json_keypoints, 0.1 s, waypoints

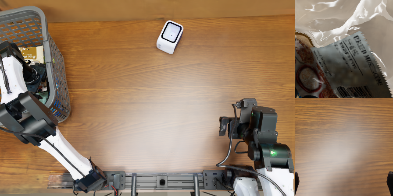R 206 -259 143, 56 1 -83, 1 -100 0, 99. L 377 491 88, 4 1 -100, 96 -27 4, 102. Camera 33 34 904, 33 3 -95, -1 -100 -3
{"right": {"points": [138.2, -259.4, 242.5, 205.6, -199.3, 143.5, 206.3, -318.3, 143.3]}, "left": {"points": [371.9, 490.2, 208.3, 435.7, 475.1, 90.9, 318.6, 507.5, 86.0]}}

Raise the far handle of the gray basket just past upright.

{"right": {"points": [138.5, -259.0, 241.7, 205.8, -198.8, 142.6, 207.1, -318.4, 142.9]}, "left": {"points": [371.4, 489.7, 211.2, 436.8, 475.1, 94.5, 319.4, 507.9, 88.4]}}
